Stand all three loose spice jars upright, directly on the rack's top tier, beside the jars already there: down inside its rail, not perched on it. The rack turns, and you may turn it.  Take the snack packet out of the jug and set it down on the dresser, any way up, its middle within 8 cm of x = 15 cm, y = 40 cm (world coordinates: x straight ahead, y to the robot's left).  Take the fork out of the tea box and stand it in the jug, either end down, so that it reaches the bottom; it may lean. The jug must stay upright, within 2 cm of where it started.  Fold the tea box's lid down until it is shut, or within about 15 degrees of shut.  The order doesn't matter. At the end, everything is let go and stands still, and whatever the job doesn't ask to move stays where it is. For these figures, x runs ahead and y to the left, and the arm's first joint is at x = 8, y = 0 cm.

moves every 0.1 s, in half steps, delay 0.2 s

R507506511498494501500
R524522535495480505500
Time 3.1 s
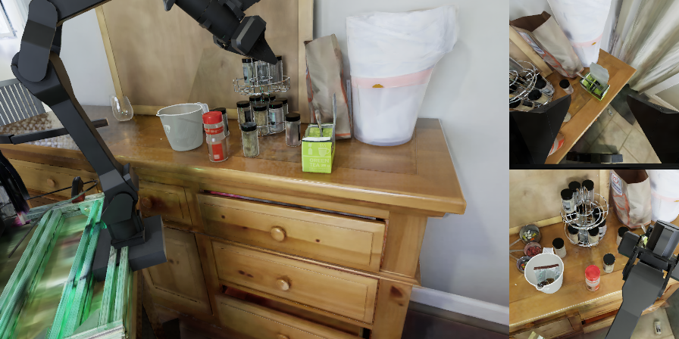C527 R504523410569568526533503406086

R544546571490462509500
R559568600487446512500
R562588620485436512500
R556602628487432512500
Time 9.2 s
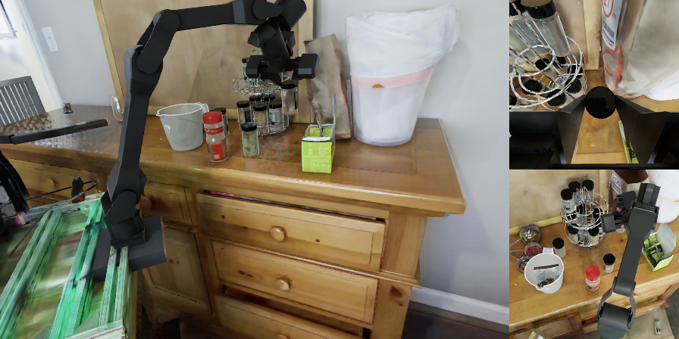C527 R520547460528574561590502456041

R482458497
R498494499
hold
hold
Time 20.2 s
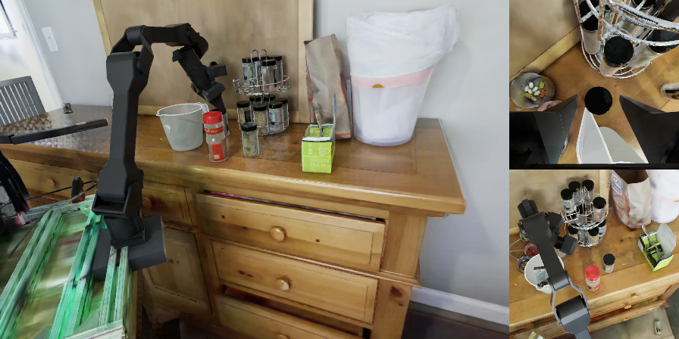C527 R467567488539591518540501408064

R501508502
hold
hold
hold
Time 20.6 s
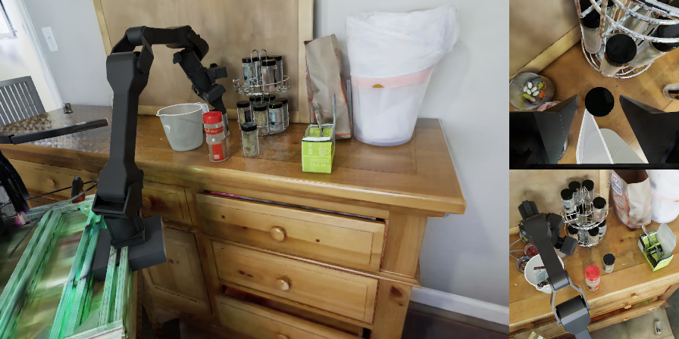C527 R467568489539590518540501408064

hold
R500502500500500500495
R500502500500500500495
R499500498500500500491
R500498500500500500491
R500500500500500500491
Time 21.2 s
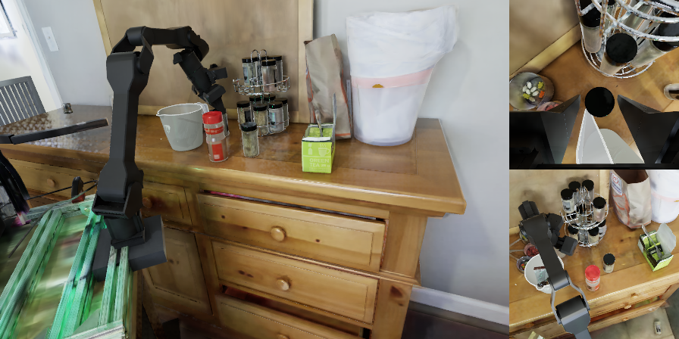C527 R467568488539591518540501408055

R500500500500500500491
R500502500498500501491
R500500500500500500495
R500500500500500500491
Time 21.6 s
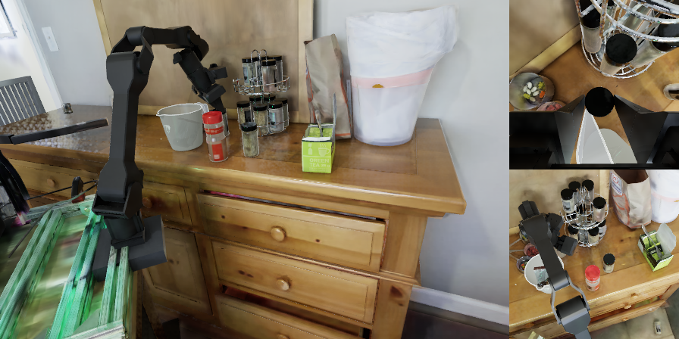C527 R467568489539591518540501408042

R500502500500500500495
R500500500500500500495
R502500501500500500495
R505500505500500500506
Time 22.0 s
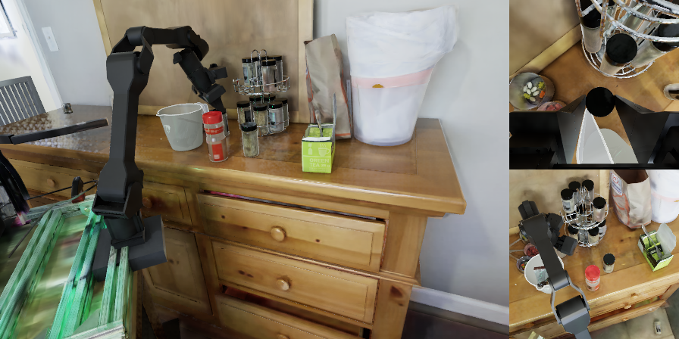C527 R467568489539591518540501408041

R506500507
R506500507
R506500507
R506498507
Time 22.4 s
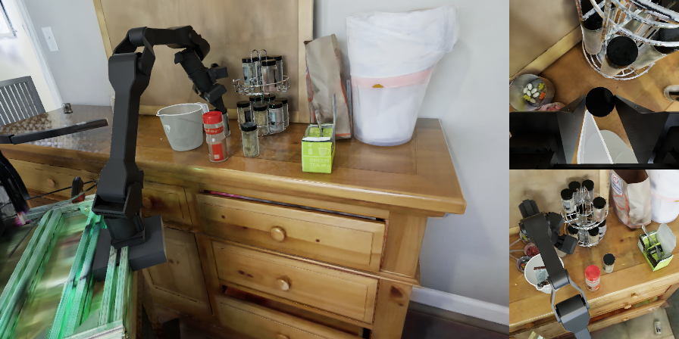C527 R468568489539591518540501408041

R506500507
R506500507
R506498507
R506500507
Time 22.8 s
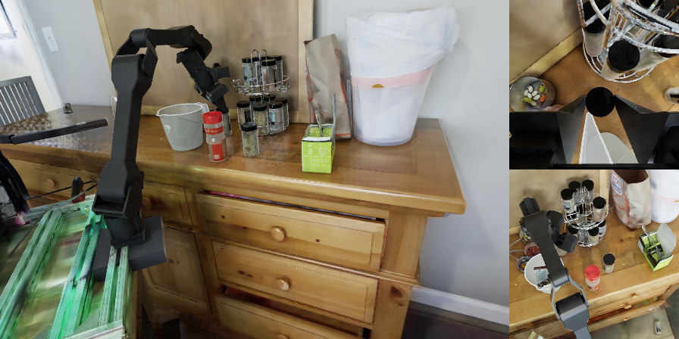C527 R469568491539591518540501408041

R504500505
hold
hold
hold
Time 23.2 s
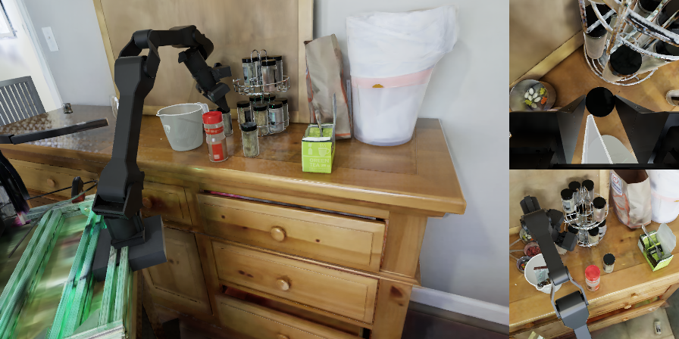C527 R470568491539591518540501408041

hold
R501500502500500500516
R500500500500500500516
R500500500500500500509
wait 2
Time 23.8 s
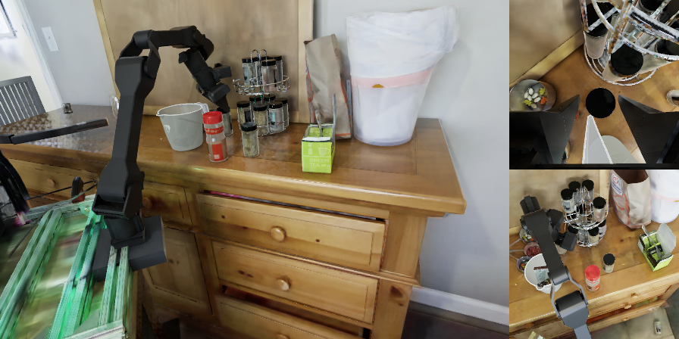C527 R470569492538591517540501408056

hold
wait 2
R500502500502496493500
R501506502506490486500
R501506502505492488500
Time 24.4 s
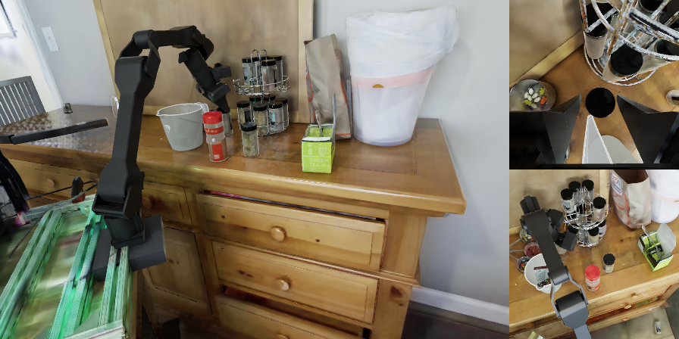C527 R470568491539590518540501408055

R502506501505492488500
R504502501508490485500
R502504501505490488500
R500502500501496496500
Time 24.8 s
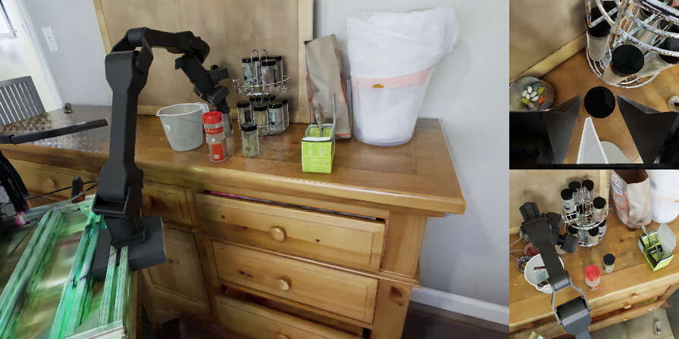C527 R470570492545586524546501411055

hold
hold
hold
R500500500500500500495
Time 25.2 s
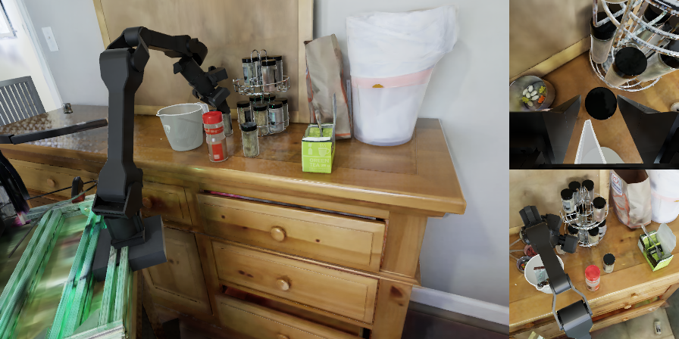C527 R470570492547584527549500413055

R500500500500500500495
R500500500500500500491
R500500500502500499491
R500500500500500500491
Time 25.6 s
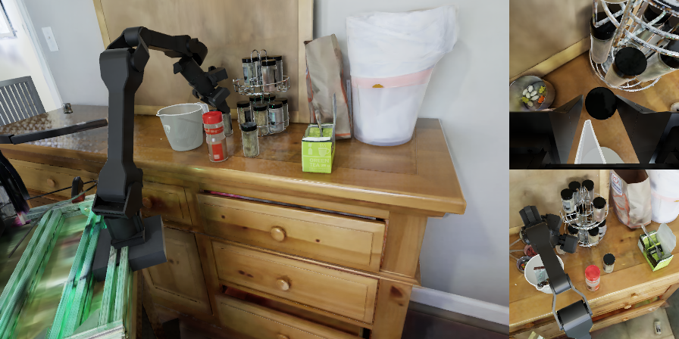C527 R470570492547584527549500413046

R500500500500500500491
R498502501500500500491
R500500500500500500491
R500500500500500500495
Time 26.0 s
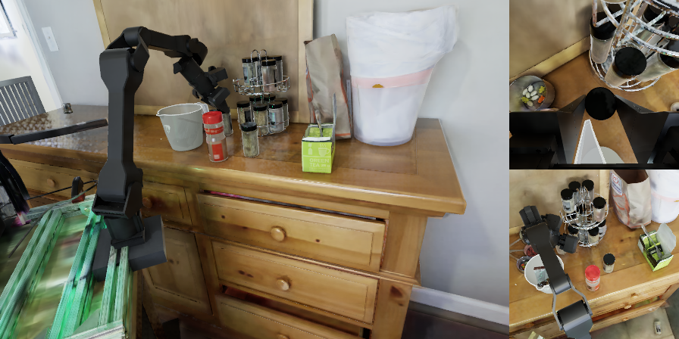C527 R470570492547584527549500413040

R500500500500500500495
R500488500500500500495
R499478498500500500506
R500468500
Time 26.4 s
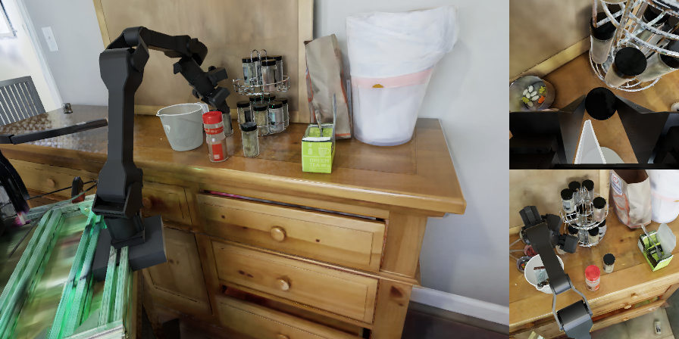C527 R470570492547584527549500413040

R500468500
R500470500
R500478500
R500490500
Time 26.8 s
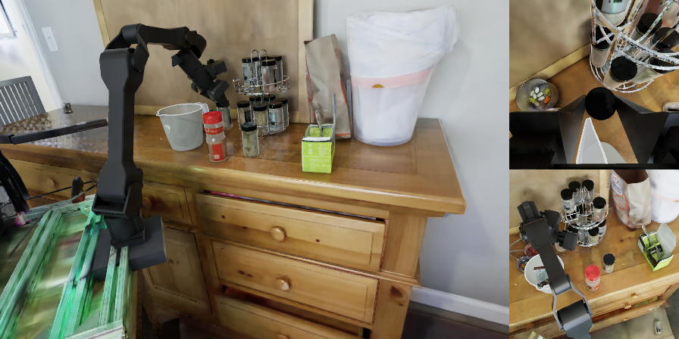C527 R470564492547584527549501413040

hold
hold
hold
R500482500500494500500
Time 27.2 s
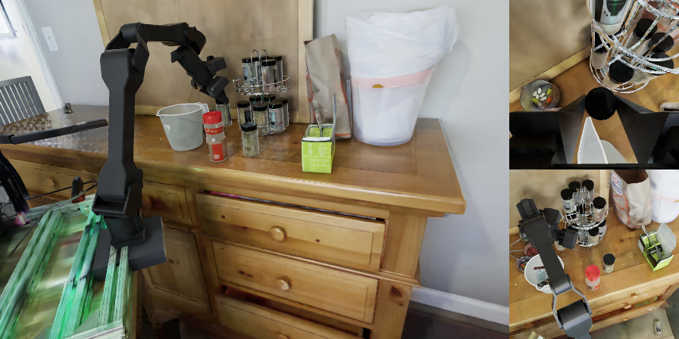C527 R470562492547584527549501413040

R498440494504482499500
R499388482507466496500
R495352468510454491500
R490348457509452487500
R485370454509458487500
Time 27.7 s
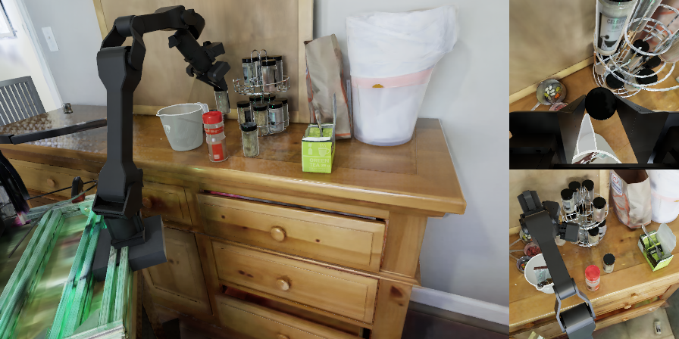C527 R470547490543582537562503422040

R486416464506472490500
R492466486503488495500
R499494498
R500502500
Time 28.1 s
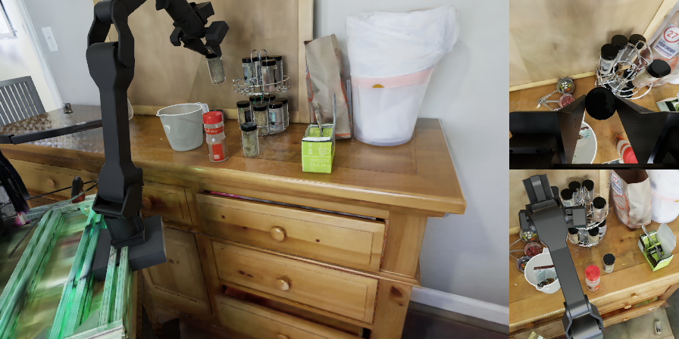C527 R468525483538577552580501440040

hold
hold
hold
hold
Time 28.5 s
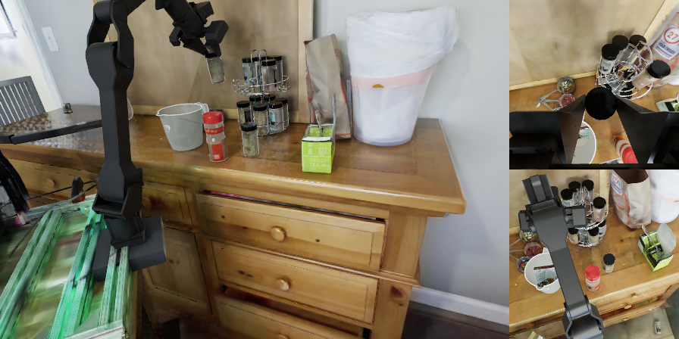C527 R468525483537577552580501440040

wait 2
R534500509504496499500
R600502518512488492500
R622500514514486490500
R572500505508492492500
R513500503
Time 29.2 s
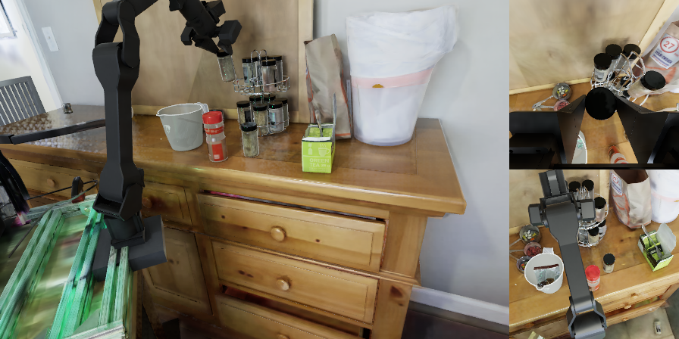C527 R480525485537573558583502444040

R496498501
hold
hold
hold
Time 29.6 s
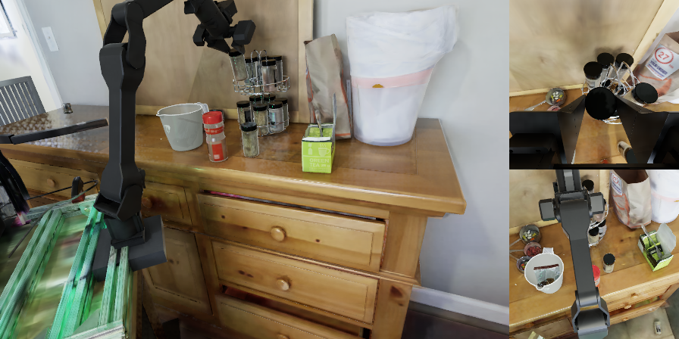C527 R485525485537571560584502446040

hold
R501508502496500501500
R502514506
R502516506497500503500
R502514506497500503500
R501512504497500503500
R501512504
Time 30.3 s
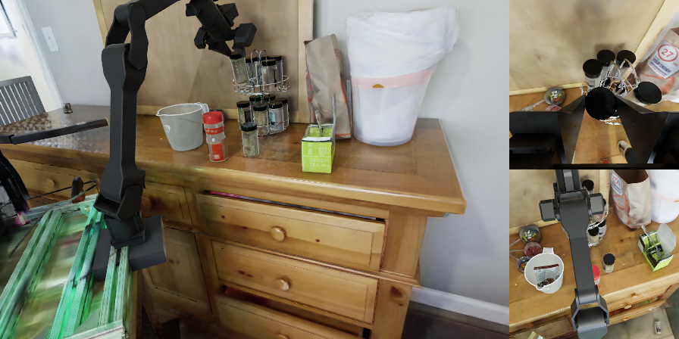C527 R486527486536573559584502446040

R503510503497500503500
R501510504
R502510501
R501508502498500501500
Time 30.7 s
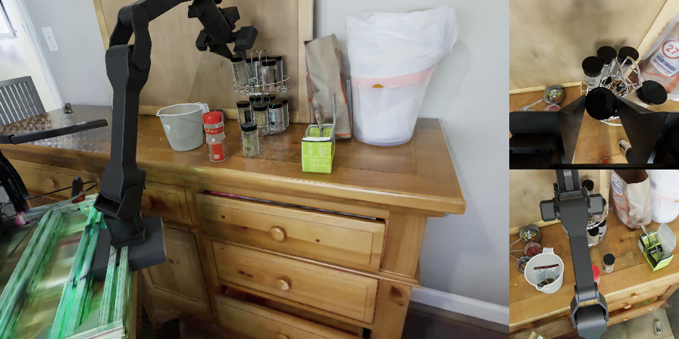C527 R486529486535574557584502446040

R502504501
R501504502498500501500
R501508504
R501508504499500502500
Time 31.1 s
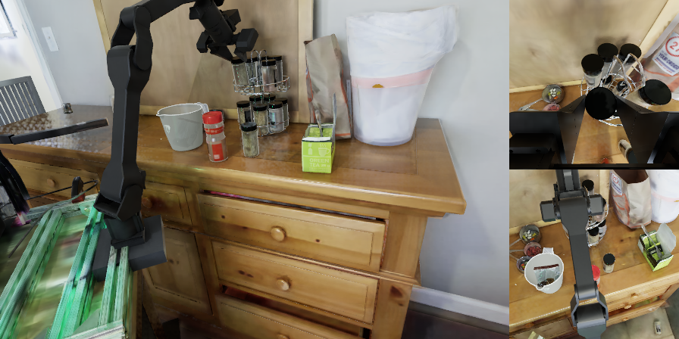C527 R486531487534575556584502446040

R501510502497500503500
R501508502
R501506502498500501500
R501508504497500503500
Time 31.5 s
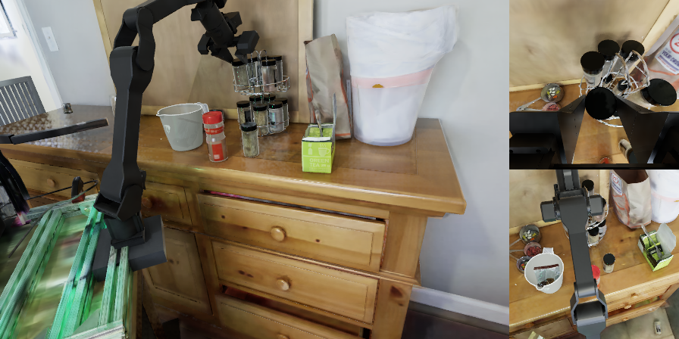C527 R487533487534577555584502446040

R503506503
hold
hold
hold
